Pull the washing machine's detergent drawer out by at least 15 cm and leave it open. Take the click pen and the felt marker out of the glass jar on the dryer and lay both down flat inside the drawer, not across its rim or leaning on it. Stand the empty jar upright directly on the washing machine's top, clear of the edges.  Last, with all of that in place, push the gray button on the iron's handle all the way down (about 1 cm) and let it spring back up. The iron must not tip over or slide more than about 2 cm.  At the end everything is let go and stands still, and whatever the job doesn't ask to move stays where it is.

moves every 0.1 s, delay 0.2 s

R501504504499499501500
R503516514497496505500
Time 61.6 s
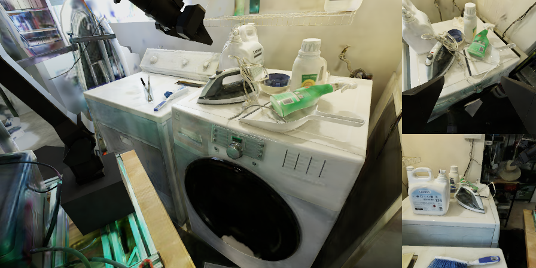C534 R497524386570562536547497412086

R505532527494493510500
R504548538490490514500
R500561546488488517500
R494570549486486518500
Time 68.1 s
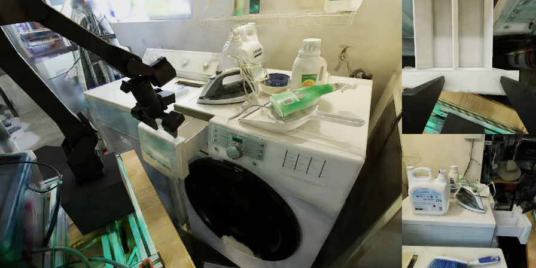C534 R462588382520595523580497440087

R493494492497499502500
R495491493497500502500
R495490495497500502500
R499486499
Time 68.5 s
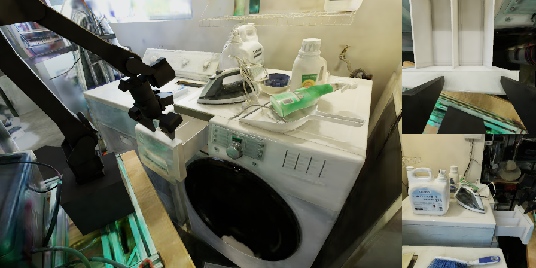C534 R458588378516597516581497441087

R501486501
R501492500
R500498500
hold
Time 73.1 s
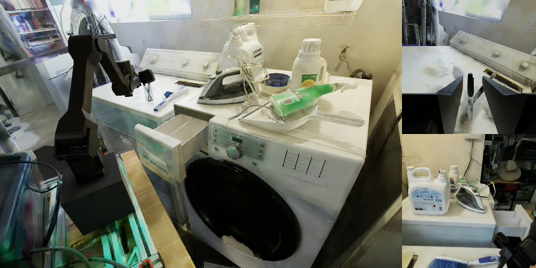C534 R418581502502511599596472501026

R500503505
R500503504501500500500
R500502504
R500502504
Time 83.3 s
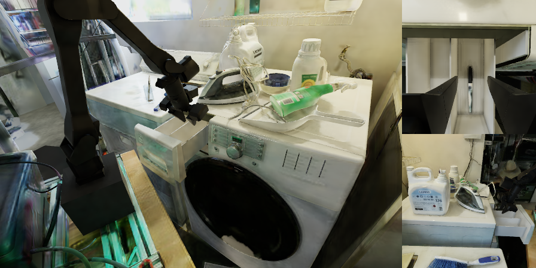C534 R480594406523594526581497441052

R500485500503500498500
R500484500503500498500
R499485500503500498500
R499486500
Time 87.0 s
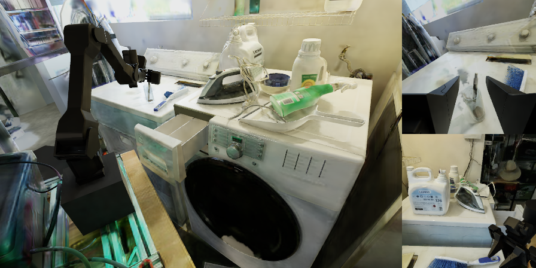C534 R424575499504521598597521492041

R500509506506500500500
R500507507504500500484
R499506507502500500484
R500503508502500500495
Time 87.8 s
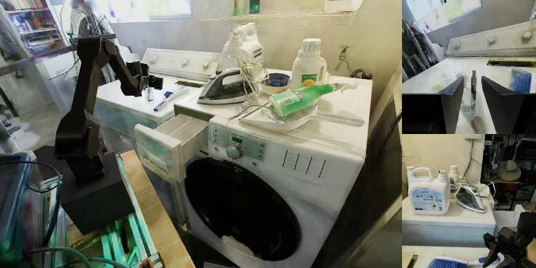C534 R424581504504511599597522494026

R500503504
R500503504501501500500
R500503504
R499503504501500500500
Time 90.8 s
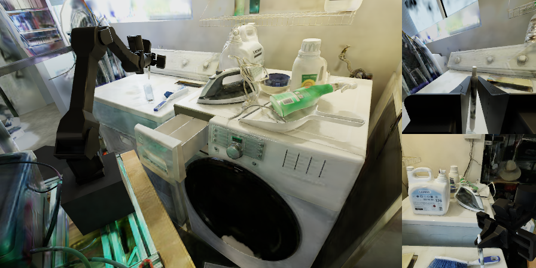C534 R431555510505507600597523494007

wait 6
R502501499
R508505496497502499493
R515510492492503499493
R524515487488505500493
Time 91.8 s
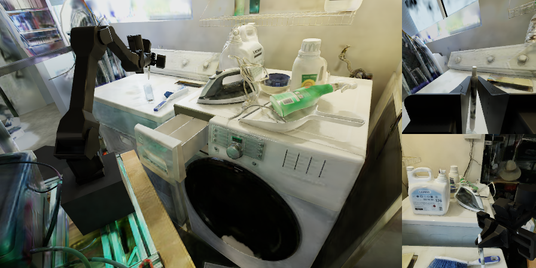C534 R432556509505509600597522493007

R530519481486507500493
R534524474483508501493
R537525466480508501493
R539527458478509501493
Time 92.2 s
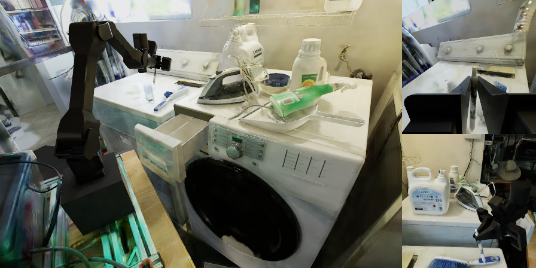C534 R443563501513527595596520481007

R539529451477509502493
R536529444476509503493
R532528437476509504493
R527525432476509504493
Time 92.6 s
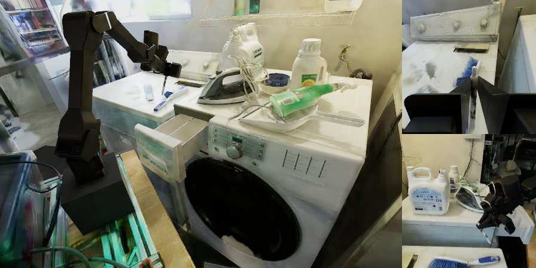C534 R457572481522556580592514464007

R521524429475509505493
R516519428477508505493
R510516430478507506493
R506514433480506506493
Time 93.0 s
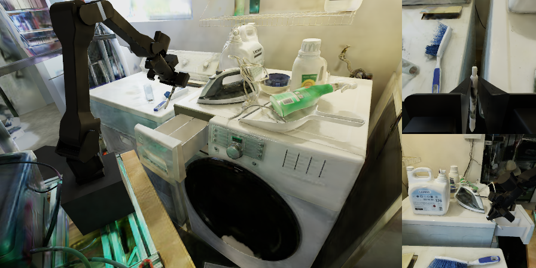C534 R465579453526580554586506450007

R502509439482506506493
R499508447485505506493
R497505457488504505493
R497503468491502503493
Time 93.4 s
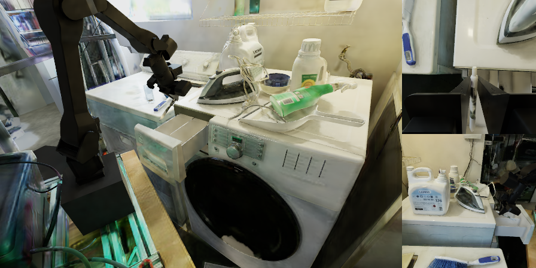C534 R466582428522593530582500443007

R498501481495501502493
R500500492
hold
hold
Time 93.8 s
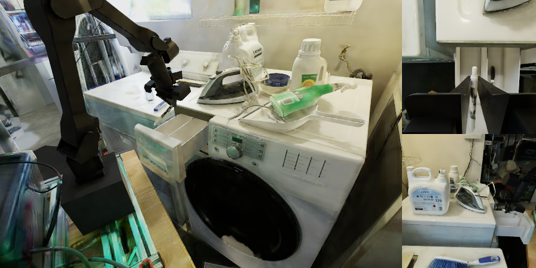C534 R465582420519596522581498441007

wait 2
R500505502
R502517503
R502533504
R502545504
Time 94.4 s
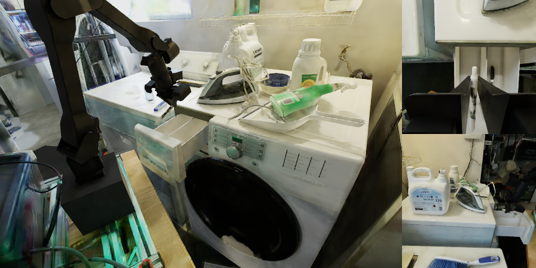C534 R465583420519596522581498441007

R501552502
R500552499
R498547497
R497538494
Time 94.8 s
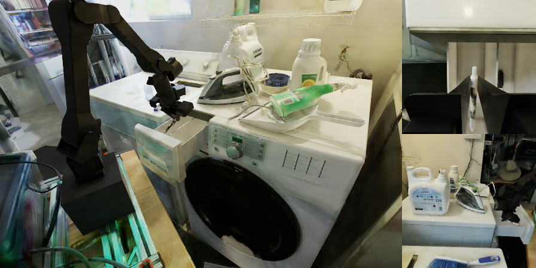C534 R466603421519596522581498441007

R498523495
R499510498
R500502500
hold
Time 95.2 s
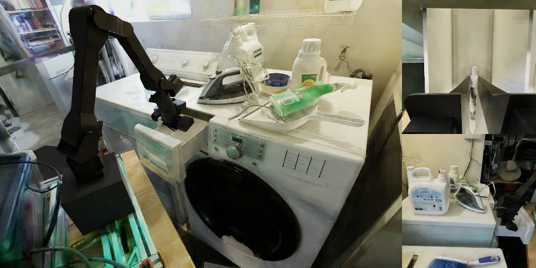C534 R465613420519595523581498441007

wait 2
R500500499500501500514
R500500499500501500513
R500501499500500500512
hold
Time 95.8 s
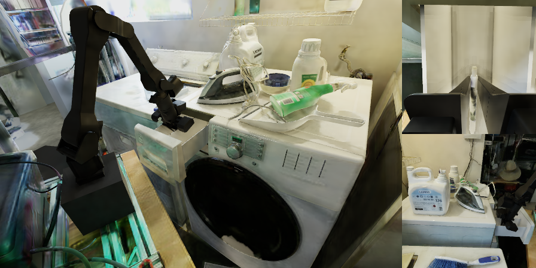C534 R465614420519596522581498441015

hold
hold
hold
R500494499
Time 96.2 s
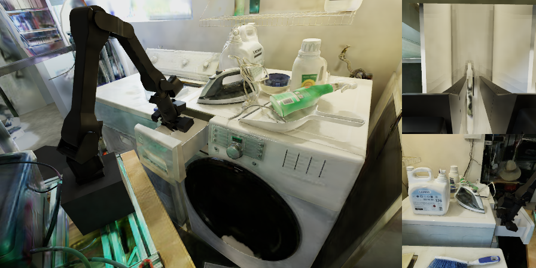C534 R465614420519596523581498441019

R500488500
R500485499
R500484500
R500485499
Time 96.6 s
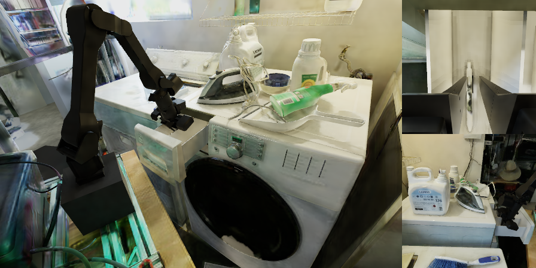C534 R465610419519596522581498441019

R500484500
R500485500500500500523
R500484500500500499523
R500484500500500499511
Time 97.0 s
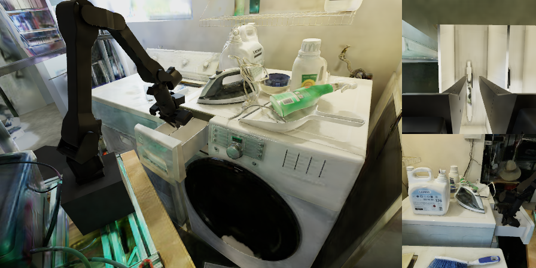C534 R465605419519596522581498441025

R499485500
R500484500
R500484500
R500484500500500500534
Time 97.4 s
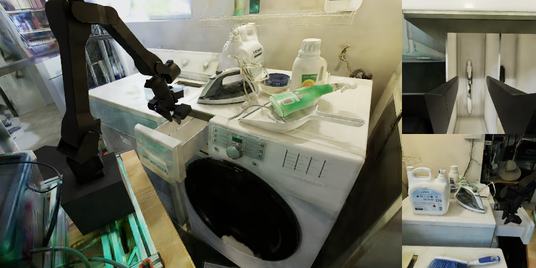C534 R464598419519596522581497441042

R500485499500500500534
R500485499500500500520
R500485500
R500484500
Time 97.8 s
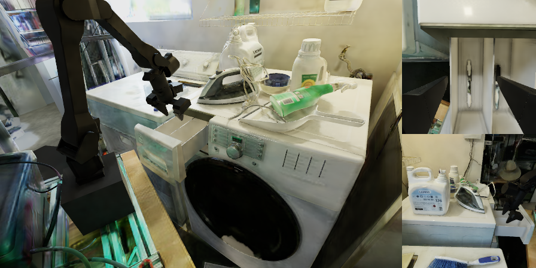C534 R464592419519596522581497441076

R500484500
R500490500
R500496500
hold
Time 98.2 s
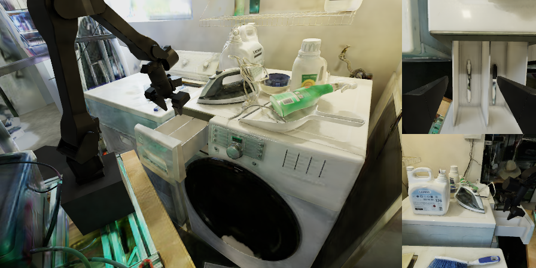C534 R464587418519596522581497441075

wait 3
R499499510502498499500
R495495536505493497500
R486491569510486495500
R472488596515479493500
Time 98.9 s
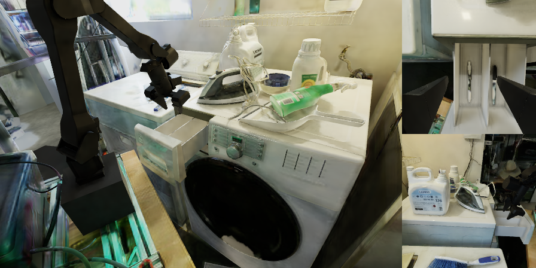C534 R464586423520595525583497444075

R454487611518475493500
R435486614519473493500
R421487605519474495500
R418489586517477496500
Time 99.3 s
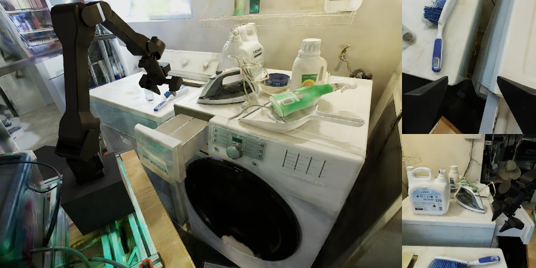C534 R449583464516584552596498473075

R428492562514482497500
R453495535509489499500
R481498514503496500500
R498501503
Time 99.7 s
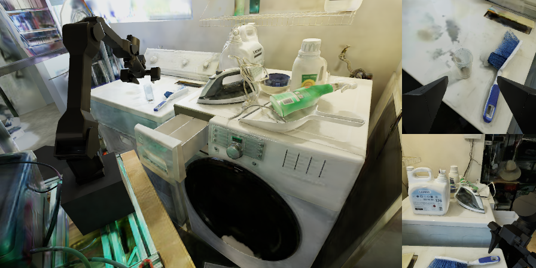C534 R422582491503572570600497499075

hold
hold
hold
hold
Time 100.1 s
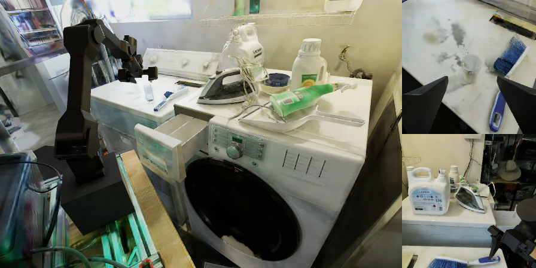C534 R422582491503572569600497499075

R500505504500500500495
R500507508500500500495
R500509510
R500508509
R500508508
R500506508
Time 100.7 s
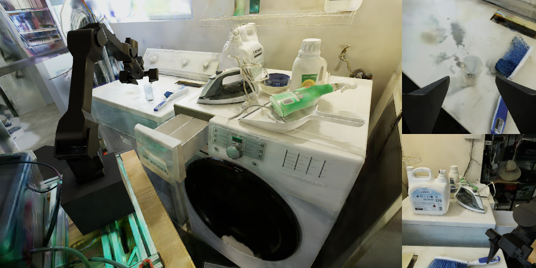C534 R422585494503572569600497499071

R499505506
R499505505500500500495
R500505505501500500495
R500504505
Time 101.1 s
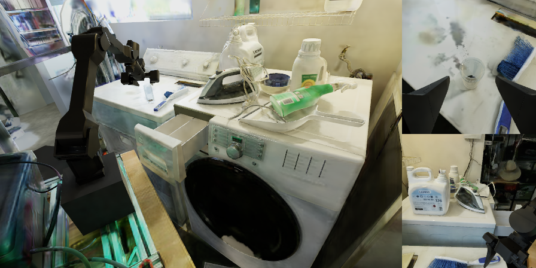C534 R422588497503572569600497499069

R500504505
R500503504
R500503504
R500503504
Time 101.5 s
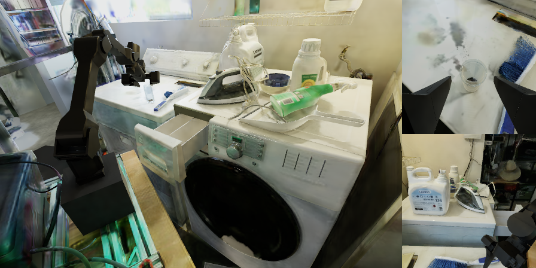C534 R421589499503571570600497499066

R500503504
R500503503
R500503503
R500503503
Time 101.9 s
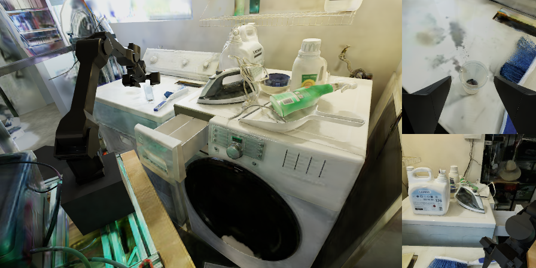C534 R421591500503572570600497499066

R500504504
R500504503
R500503504
R500503503
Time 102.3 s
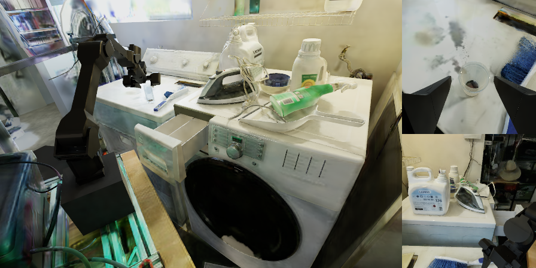C534 R421592501503572570600497499066

R500500502500500500471
R500500501500500500471
R500500500500500500485
R500501500500500500494
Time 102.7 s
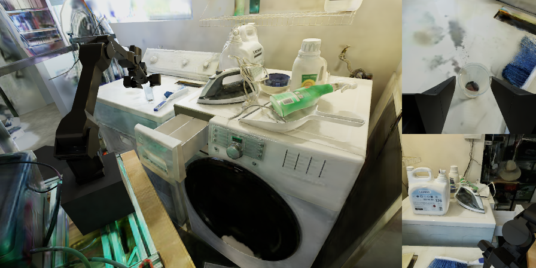C534 R421593502503572570600497499043

R500500500500500500494
R500500500500500500494
R500500500500500500504
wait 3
R500494500
R500488500
R500484500
R500482500
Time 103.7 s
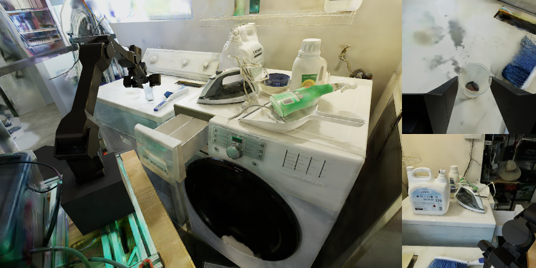C534 R421592502503572569600497499043

R500482500
R500484500
R500487500
R500485500
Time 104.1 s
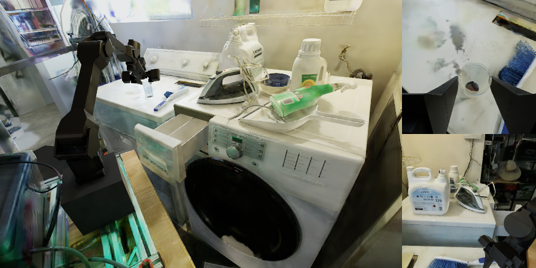C534 R421586502503572569600497499043

R500484500
R500482500
R500483500
R500483500
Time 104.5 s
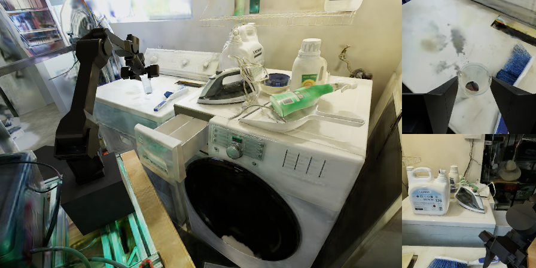C534 R421581502503572569600497499043

R500482500
R500485500
R500492500
R500497500
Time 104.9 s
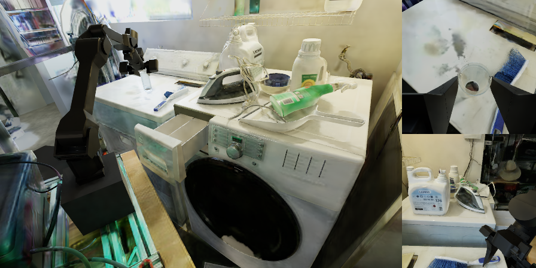C534 R421575502503572569600497499043

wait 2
R500498501
hold
R500498500
hold
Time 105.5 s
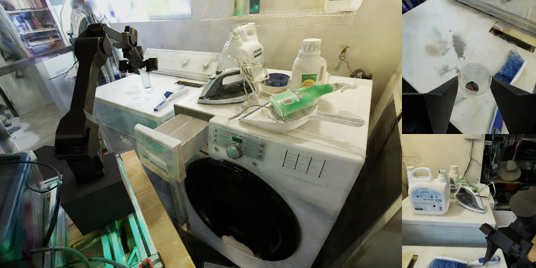C534 R421574502503572570600497499043

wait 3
R521498498499507500500
R574494488498525501500
R636487468498546502500
R601492473498534502500
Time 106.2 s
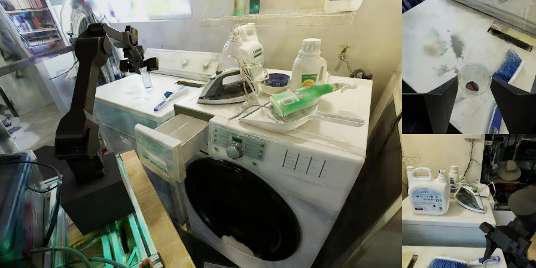C534 R430573501510573568599497488043

R609489456499539501500
R626485432500549500500
R593488447501537500500
R579488445502532498500
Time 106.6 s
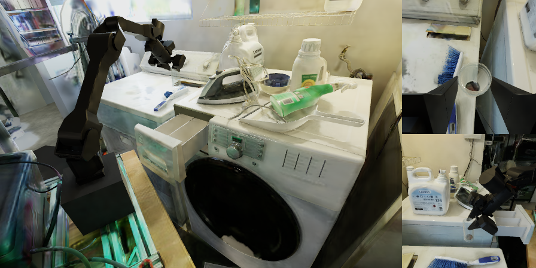C534 R469569488541574553581498441043

R548491459501522499500
R530496474501514500500
R513498490500505500500
R495500503
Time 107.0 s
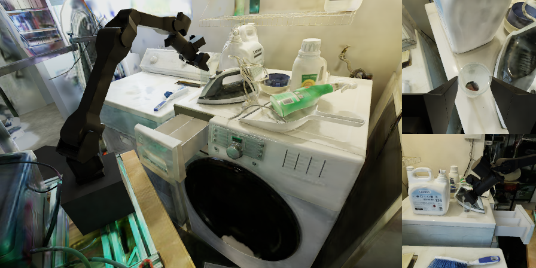C534 R503563467564572528544497410043

R498500501
hold
hold
hold
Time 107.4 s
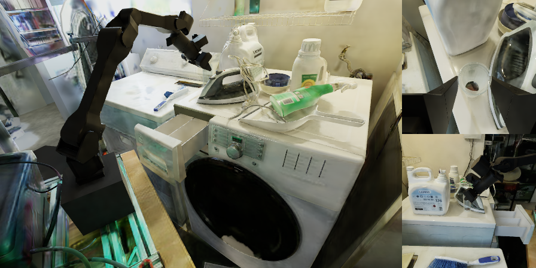C534 R501563469562573530547498412043

hold
R500506501
R501512501
R500516500
R500516500
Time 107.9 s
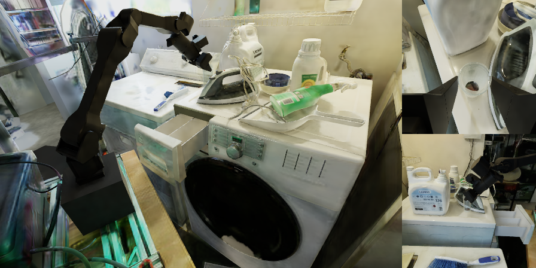C534 R501565469562572530546498411043

R500516500
R501511500
R500507500
R500505500
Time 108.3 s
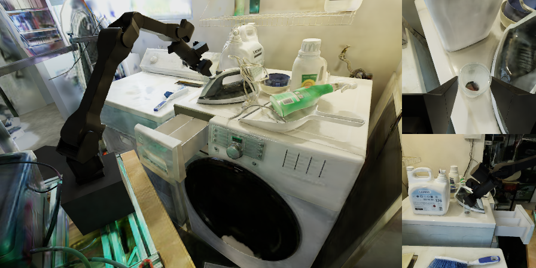C534 R501571469562572530546497411043

R500503500500500500519
R500503499500500500519
R500502499500500500512
R500502500
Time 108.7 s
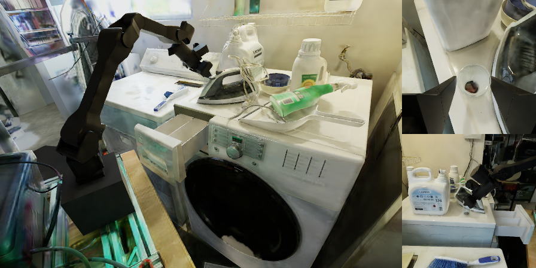C534 R501572469562572531546498411065

hold
hold
hold
R499496498
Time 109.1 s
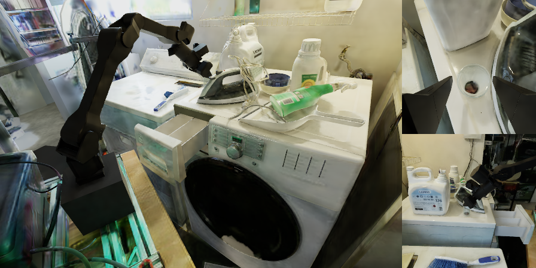C534 R501572469562572531546498411062

R498490498
R497485498
R497483498
R497485499
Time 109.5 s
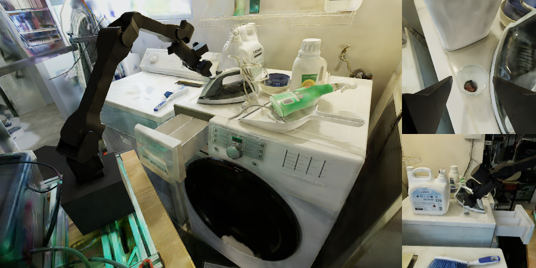C534 R501570469562572530546498411062

R498485499500500500460
R497484499500500500460
R498484498500500500460
R498485499500500500475
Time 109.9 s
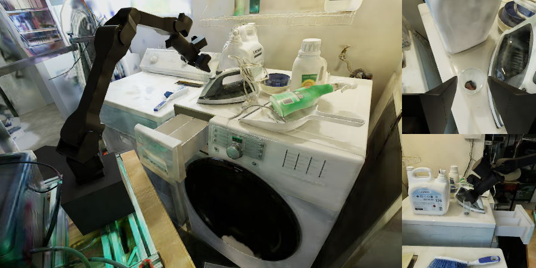C534 R500563468562572530547497412025

R498485499
R499490500
R499497500
hold
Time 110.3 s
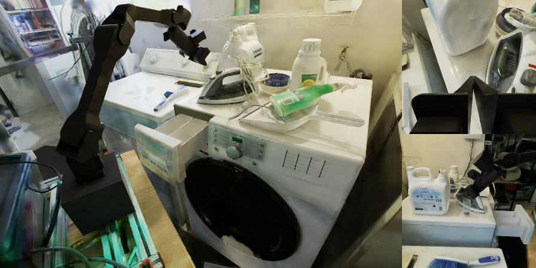C534 R499558468562572530547497412000

hold
R504499495500499500500
R513495482499493502500
R522491467497486503500
R525487455497481502500
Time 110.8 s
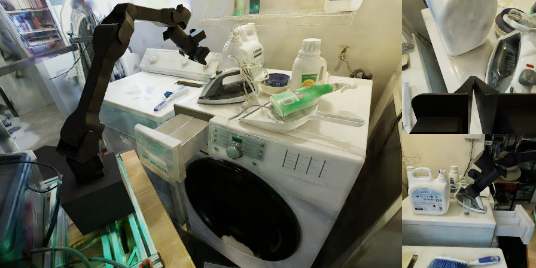C534 R501558465560573532549497413000

R521486452499479500500
R515488458500481499500
R508492472500487498500
R502496489501495499500
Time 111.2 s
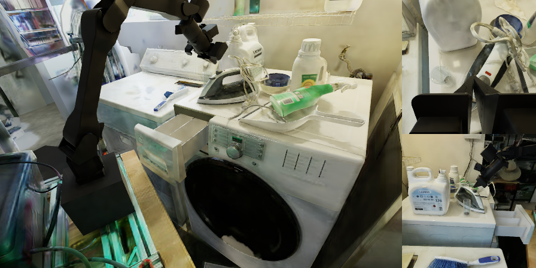C534 R510552445549575545571497429000

hold
hold
hold
hold
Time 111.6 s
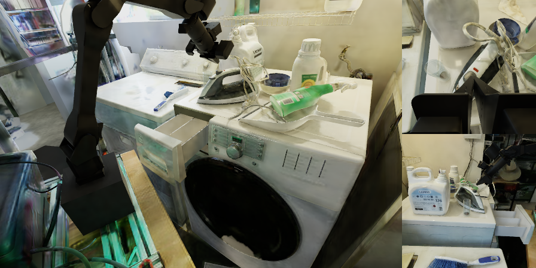C534 R511551442548574547573496432000

hold
R501503503
R502507505
R503508506
R504508505
R504508505
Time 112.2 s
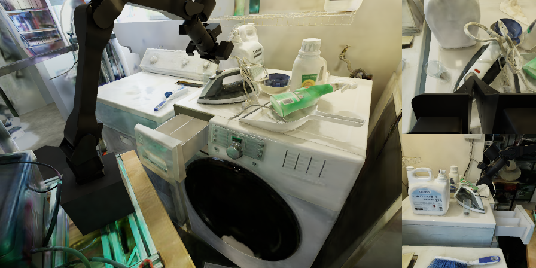C534 R511553444547574548574497432000

R503506504
R501506502
R500507501
R500506500
